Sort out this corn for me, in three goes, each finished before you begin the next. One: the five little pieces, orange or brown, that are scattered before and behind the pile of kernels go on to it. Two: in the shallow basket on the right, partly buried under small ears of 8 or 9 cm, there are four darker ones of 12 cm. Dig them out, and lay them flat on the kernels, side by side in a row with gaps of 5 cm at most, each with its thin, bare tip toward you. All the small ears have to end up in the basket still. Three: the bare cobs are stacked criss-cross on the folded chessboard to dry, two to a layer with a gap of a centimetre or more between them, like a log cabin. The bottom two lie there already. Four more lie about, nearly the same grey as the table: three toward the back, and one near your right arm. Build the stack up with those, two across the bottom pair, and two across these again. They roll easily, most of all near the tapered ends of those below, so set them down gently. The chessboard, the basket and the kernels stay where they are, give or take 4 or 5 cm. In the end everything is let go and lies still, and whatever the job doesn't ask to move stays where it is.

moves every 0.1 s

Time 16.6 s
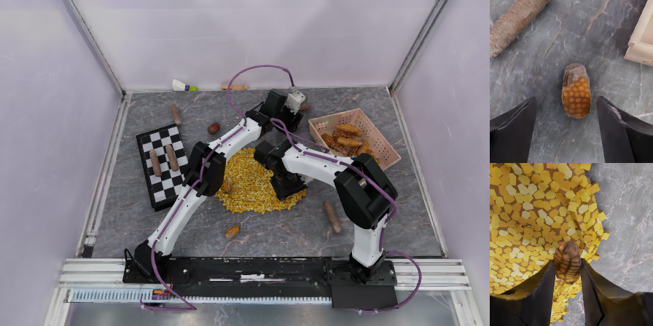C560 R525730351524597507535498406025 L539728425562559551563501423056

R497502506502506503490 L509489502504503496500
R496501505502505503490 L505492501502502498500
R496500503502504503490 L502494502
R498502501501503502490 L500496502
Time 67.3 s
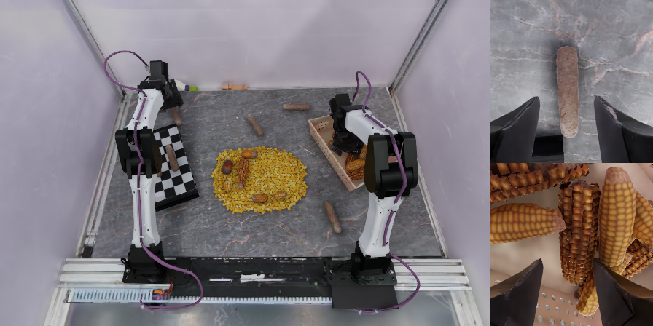C560 R587730389542589517583470453051 L421724447487580558594492533051

R502513493495501502500
R502513493495501502500
R502513493495501502500
R502512493495501502500
R502512493495501502500
R502512493495501502500
R502512493495501502500
R502512493495501502500
R502512493495501502467
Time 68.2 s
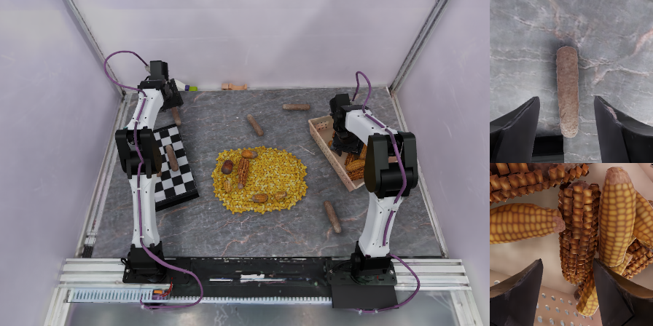C560 R587730389542589517583470453051 L421724447487580558594492533051

R502512493495501502467
R500513495495500503475
R495514498497500505486
R495514498497500505486
R495514498497500505486
R495501498497500505490
R495488497497500505490
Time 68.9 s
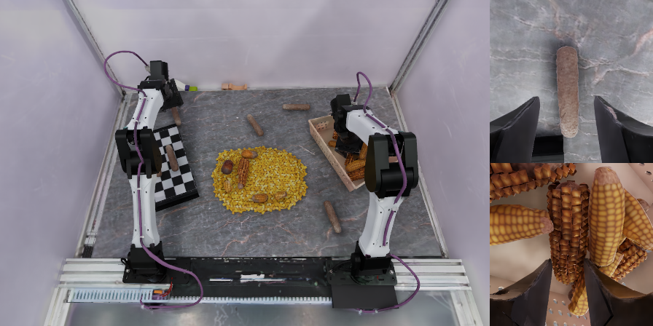C560 R589729388544588515582467453032 L421724447487580558594492533051

R495473497497500505490
R495460499498500505490
R496450499499498505490
R497444498499497505490
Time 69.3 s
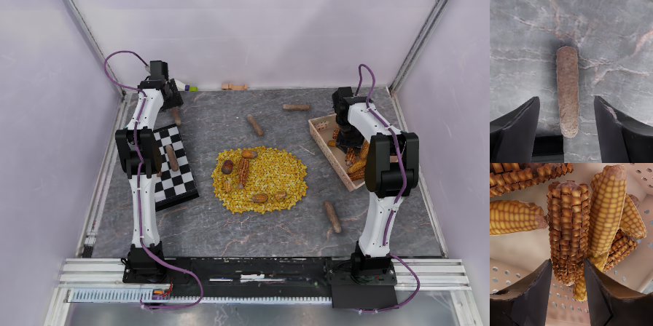C560 R588722388542590513583468454032 L421724447487580558594492533051

R494442494499495506490
R492437493500494507490
R484439490501492507490
R477441488501491507490
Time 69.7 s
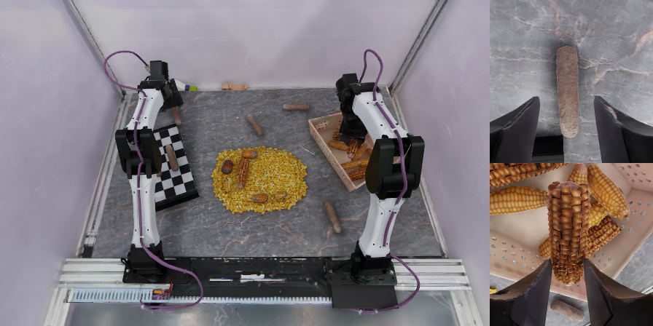C560 R586710389538591514585471455032 L421724447487580558594492533051

R466451485501490507490
R457460483500490508490
R450473482500489508490
R449480482501491508490
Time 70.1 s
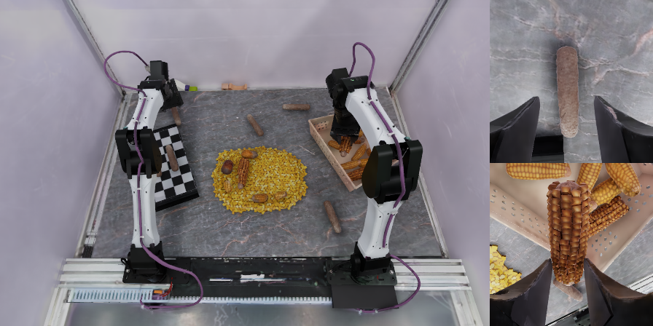C560 R575703386533593516590474465032 L421724447487580558594492533051

R451486484503493509490
R452490484504494509490
R452495484503494509490
R451497486504494509490
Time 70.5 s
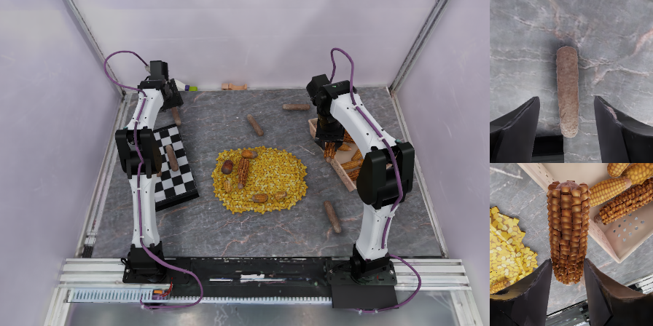C560 R562704381528594517593477472032 L421724447487580558594492533051

R450498489505494509490
R450497489505494509490
R450496490506494510490
R450495490506494510490
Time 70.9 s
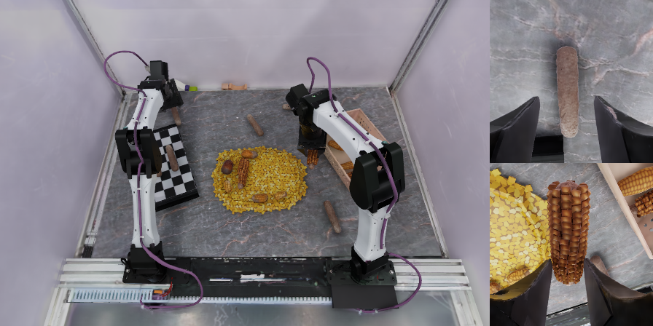C560 R550707378524595519595480478032 L421724447487580558594492533051

R451497490505494510490
R450496490505494510490
R450497490505495510490
R450500489504495510490
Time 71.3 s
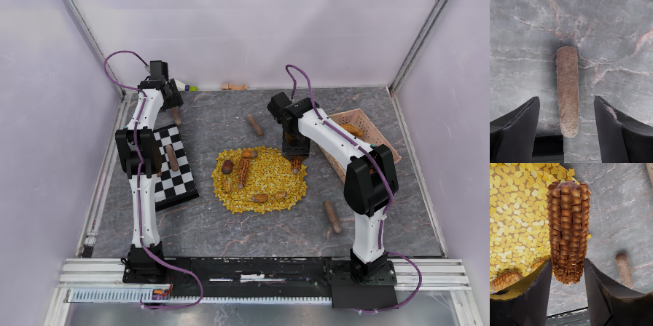C560 R535709375517595524598486484032 L421724447487580558594492533051

R450503489503494509490
R450506490502494509490
R451510490502494508490
R451514490501494508490
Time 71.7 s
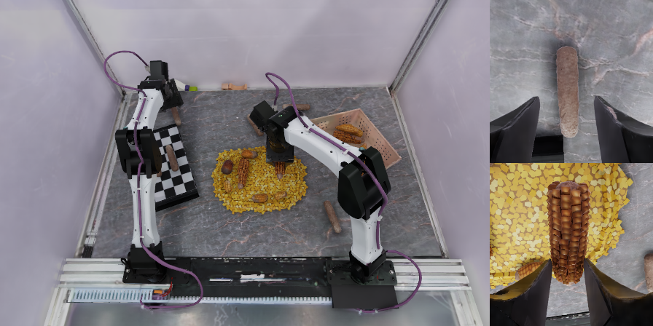C560 R521712371511595529599492491032 L421724447487580558594492533051

R454516491501494508490
R459516493501495507490
R470512495501496506490
R477512496500497505490
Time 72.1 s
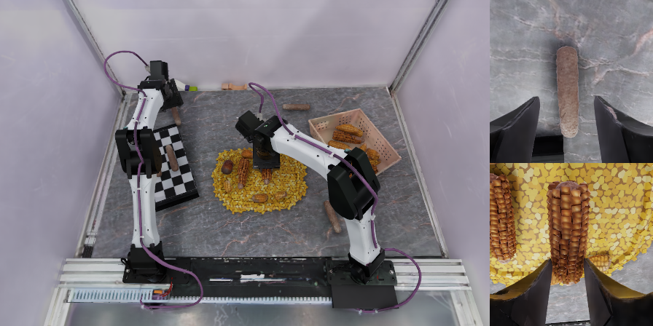C560 R512716370506595531600495495032 L421724447487580558594492533051

R481512497500497505490
R482513497500497505490
R485510496500497505490
R487509496499497504490
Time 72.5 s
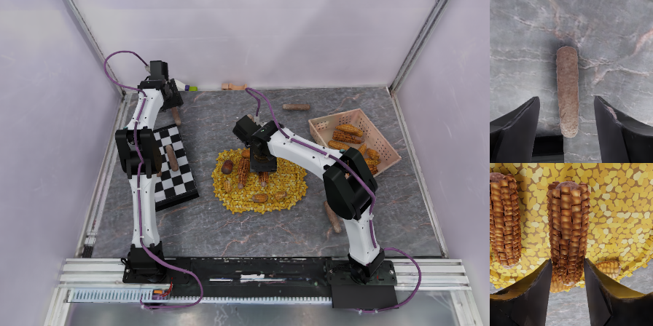C560 R509720369504595531600497497032 L421724447487580558594492533051

R489508497499498504490
R490508498499498504490
R491509497499498503490
R491510497499498503490
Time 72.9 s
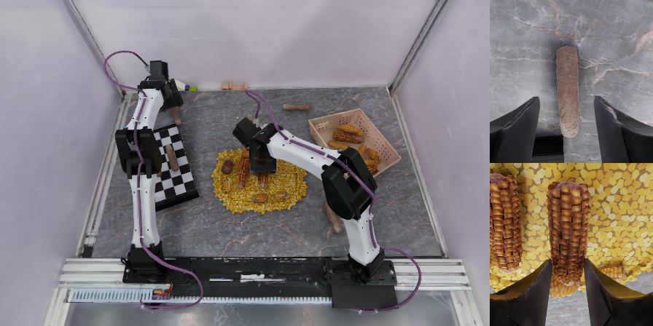C560 R509722369503595532600497497032 L421724447487580558594492533051

R491510497499498503490
R491507497499498503490
R492504497499498503490
R491501497499498503490
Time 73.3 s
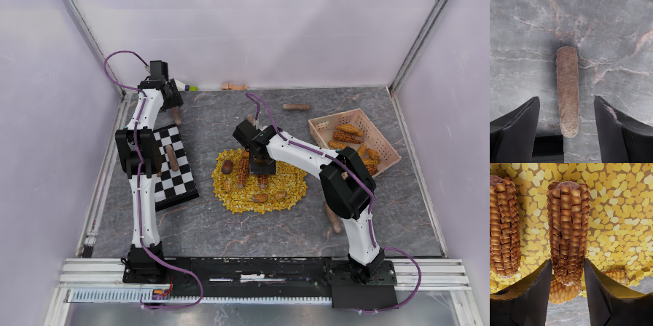C560 R509724370503595532600498497032 L421724447487580558594492533051

R492500497499498503490
R492500496498498503490
R493500496498498503490
R493500496499498502490
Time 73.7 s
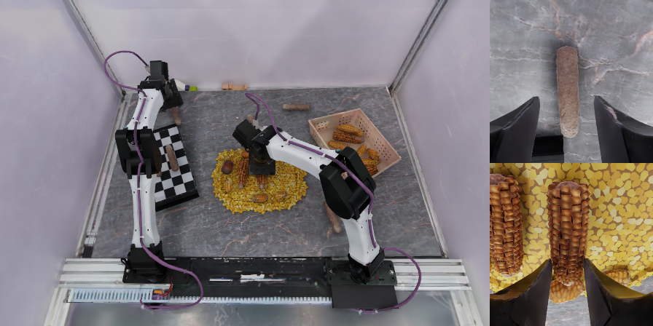C560 R508724369502595532600499497032 L421724447487580558594492533051

R495500498
R497500499
hold
hold
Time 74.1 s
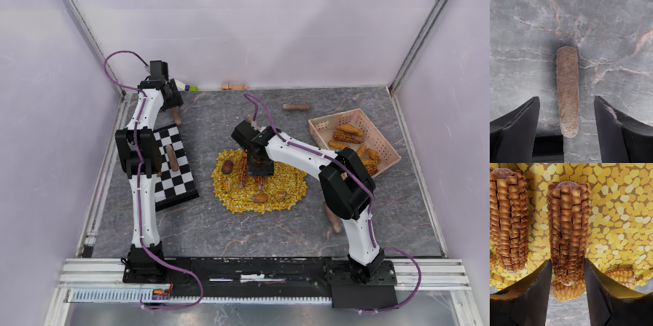C560 R506724368500595531600500499032 L421724447487580558594492533051

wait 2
R501504501
R501508501
R501510500
R501511500
R501507500500500500514
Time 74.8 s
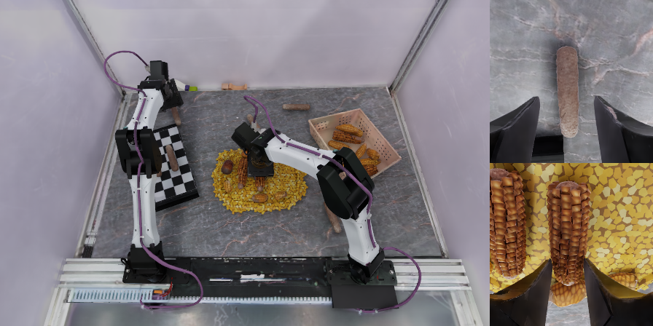C560 R506727368500595531600500499032 L421724447487580558594492533051

R500504501500500500513
R500502501500500500512
R501502500
R502502500
R501501500
R502501500
R502489500
R502477500
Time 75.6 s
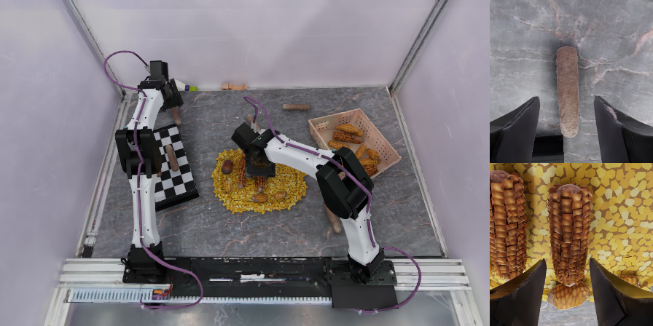C560 R506727368501595531600500499044 L421724447487580558594492533051

R501462500
R500450501
R507446500501505500500
R516447497500510499500
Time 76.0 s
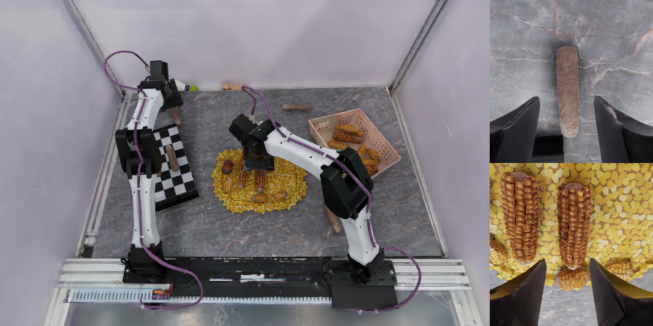C560 R505718370501595531600500498044 L421724447487580558594492533051

R531454496500515498500
R542458497502519497500
R552463501504522497500
R556469503505523497500
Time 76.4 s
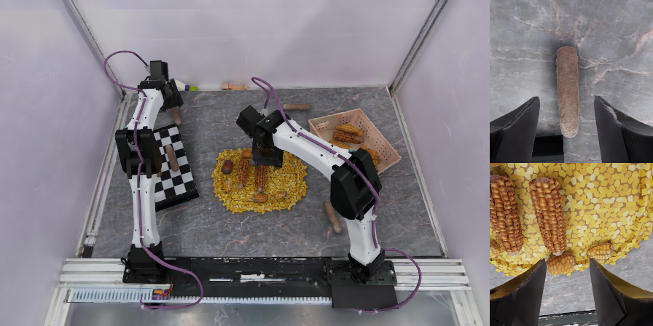C560 R514710369507595529599498484044 L421724447487580558594492533051

R557478501505523497500
R556485500505522496500
R554488501506522496500
R553487502507521496500
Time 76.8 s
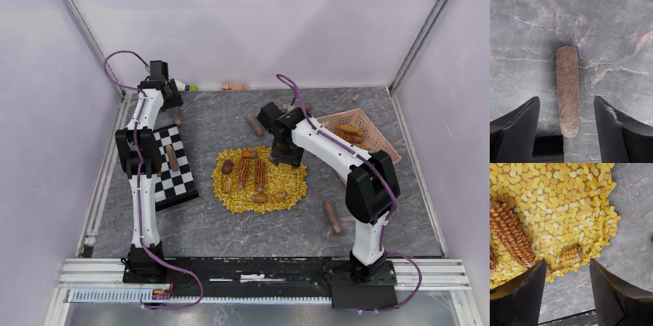C560 R529710369516595527593494464044 L421724447487580558594492533051

R553487504509521497500
R553486504510521497500
R552487506511521497500
R550487507511521497500
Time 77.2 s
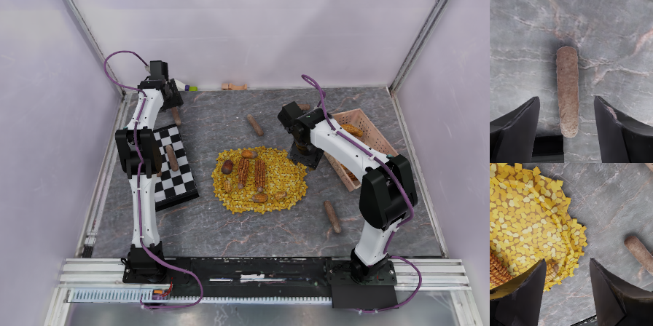C560 R544710369524593527585493447044 L421724447487580558594492533051

R550488508512521496500
R551489507512521496500
R551489506512520496500
R551488507513520496500
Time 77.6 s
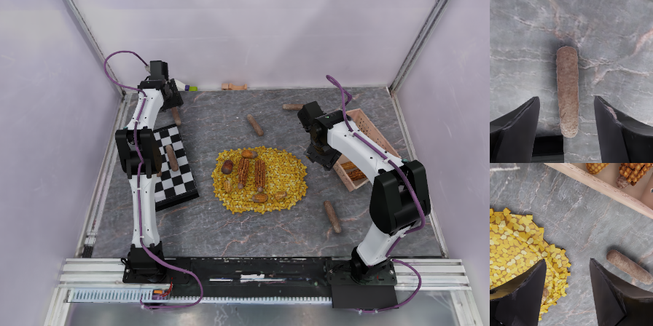C560 R558710370532591526573494432044 L421724447487580558594492533051

R551488507514520495500
R551489507514520495500
R552489507514520495500
R552489507515519495500
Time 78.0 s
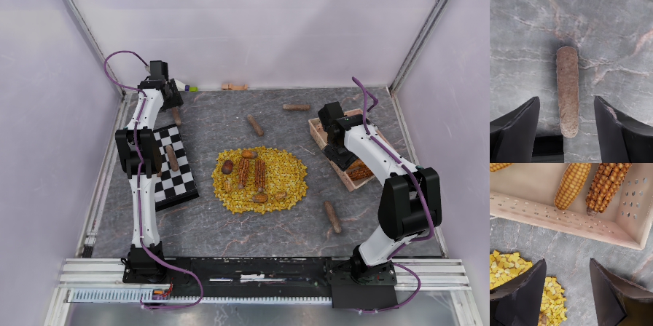C560 R573711371540588527559498420044 L421724447487580558594492533051

R552491507515519494500
R548492507515518494500
R536491507513514495500
R531493507512512495500
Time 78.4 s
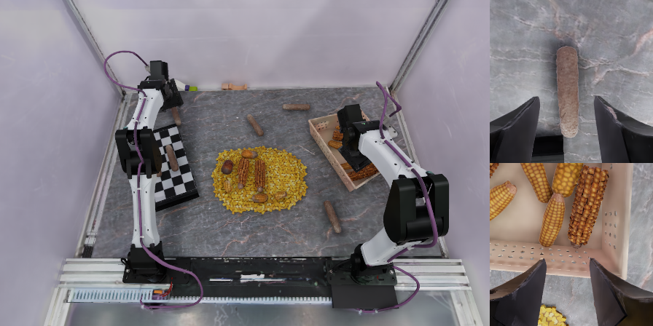C560 R585713372546584527547503412044 L421724447487580558594492533051

R526493506512510495500
R526494505511510495500
R525493505511510495500
R520491505510508496500
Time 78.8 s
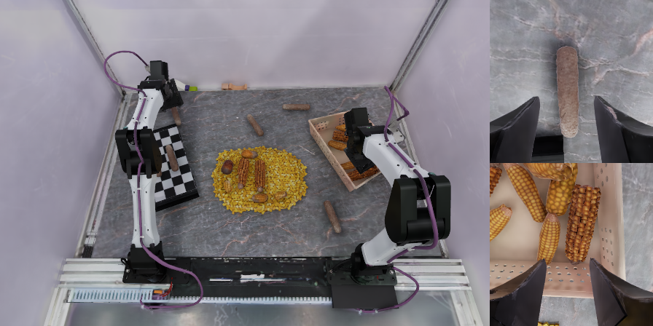C560 R590715372549583527541506409044 L421724447487580558594492533051

R515492504509507496500
R512493503508507496500
R511494503508507496500
R511496502508507496500
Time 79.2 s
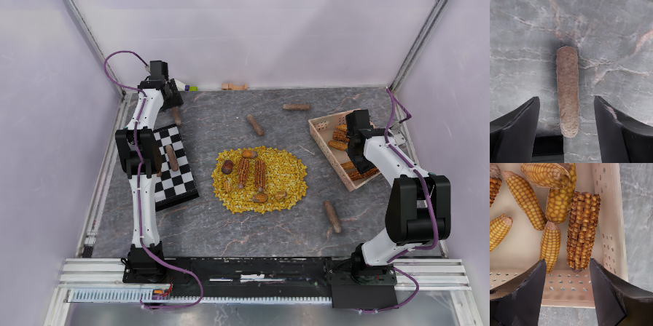C560 R592716373551581529538509408044 L421724447487580558594492533051

R511498502508507496500
R510496502507507496500
R510492502507506497500
R509490503506505497500
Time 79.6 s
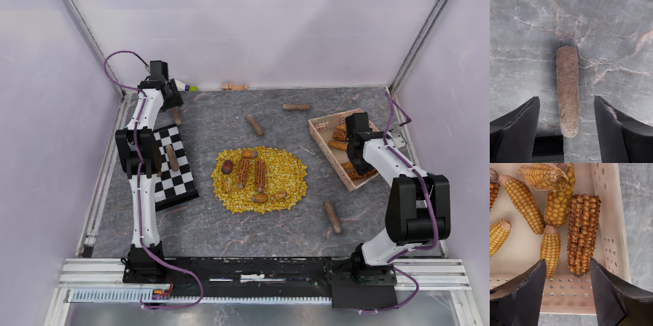C560 R592718373552580529535511407044 L421724447487580558594492533051

R509491501505504497500
R509490500504504497500
R509491500504504497500
R508491500503503497500
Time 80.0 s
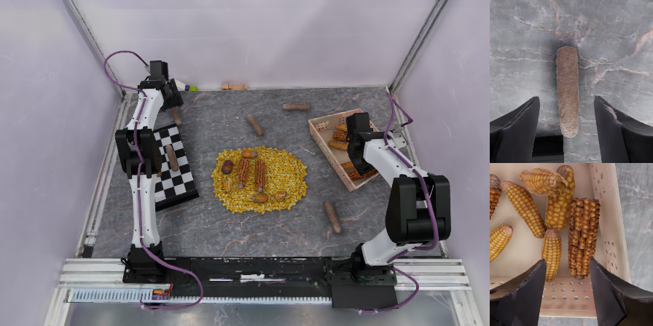C560 R593718374554579530534512407044 L421724447487580558594492533051

R505492500503502498500
R502495500
hold
hold
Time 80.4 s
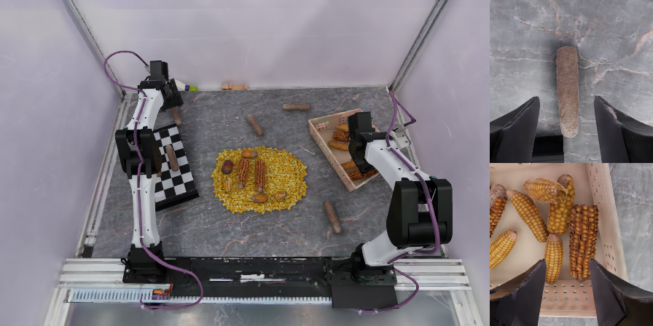C560 R594715374556577531532514406044 L421724447487580558594492533051

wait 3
R499509498497500500500
R499516497495501501500
R499523496494502501500
R499529495492502502500
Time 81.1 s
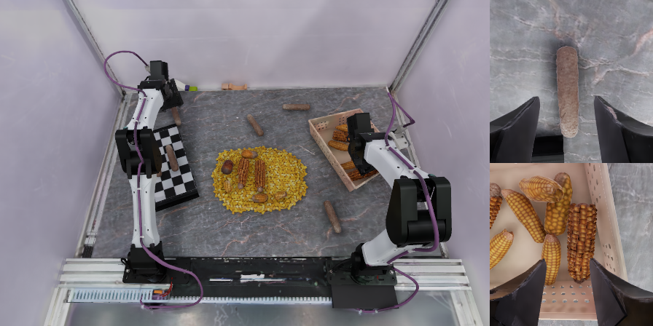C560 R594717373556578530532513406044 L421724447487580558594492533051

R498532494491502502500
R498530495491502502500
R498522497494501502500
R498520497494501502500
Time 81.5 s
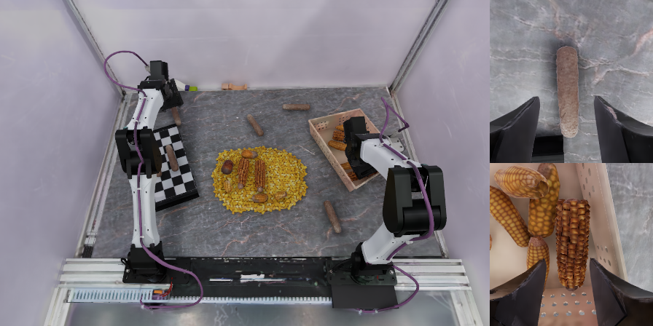C560 R594725372556580522530506405044 L421724447487580558594492533051

R498518498495501502500
R498519497495501503500
R497519497495501503500
R497517497495501503500
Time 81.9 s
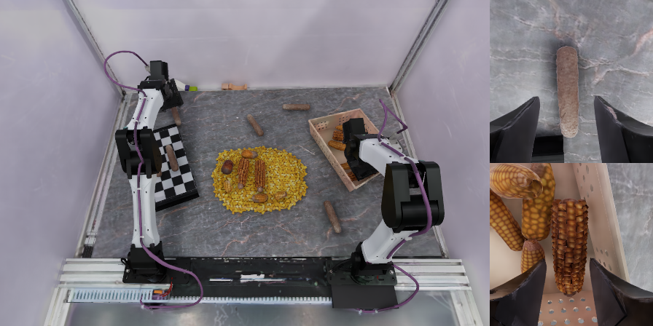C560 R595728371556580520528504404044 L421724447487580558594492533051

R496517497495501503500
R496519496494500503500
R496516497495500503500
R496513498496500503500
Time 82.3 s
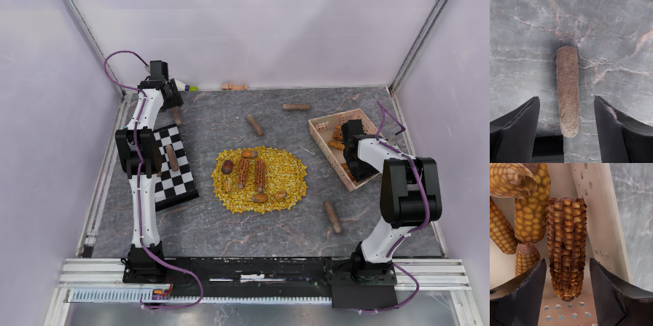C560 R595730371556581517528501404044 L421724447487580558594492533051

R496510498497500503500
R496509498497500503500
R496509498497500503500
R496509498497500503500
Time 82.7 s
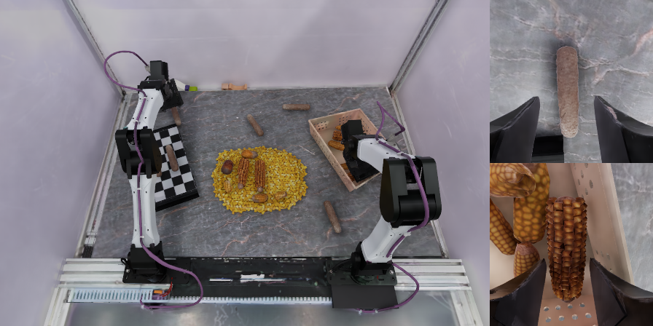C560 R595731371556581517528501404044 L421724447487580558594492533051

R496507498498500503500
R497504499
hold
hold
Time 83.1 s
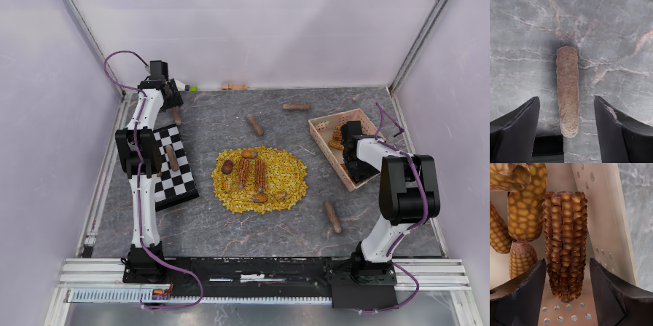C560 R594733370554583515528500404044 L421724447487580558594492533051

hold
hold
hold
R501499500500500499474
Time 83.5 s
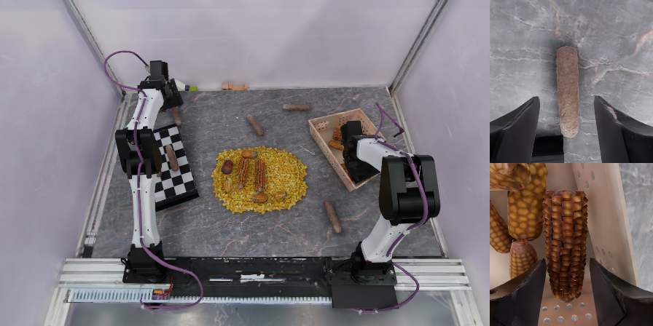C560 R594733370553583515528500404041 L421724447487580558594492533051

R501499500500500499474
R501499500500500499480
R501499500499500499481
R501500500499500499481
R501489500
R501479501
R501465501
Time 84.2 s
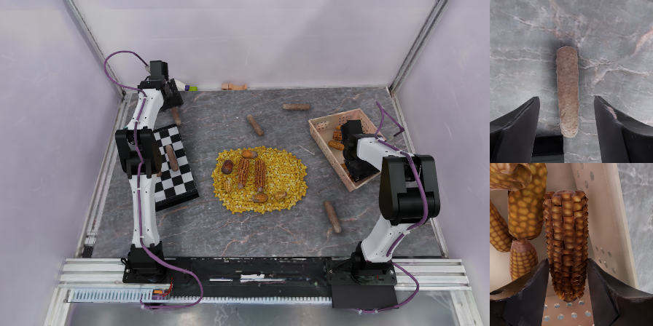C560 R594732370553583514528498404038 L421724447487580558594492533051

R501454502501499500490
R498446501501493501490
R495442500500488503490
R487445498498483504490
